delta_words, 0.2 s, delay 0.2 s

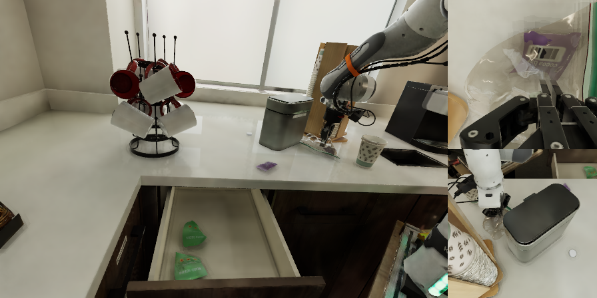R 495 351 901, -1 100 2, -62 1 -79, 8. Camera 394, 5 43 90, 99 -11 0

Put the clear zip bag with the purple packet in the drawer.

R right 2 up 51 near 39 cw 1 close 8
